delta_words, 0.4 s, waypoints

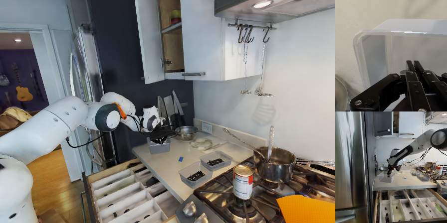R -92 537 1125, 15 94 32, -97 20 -13, 6. Camera 580, -2 25 97, 100 9 0

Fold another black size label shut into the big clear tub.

R left 22 up 42 near 9 tipaway 0 open 9
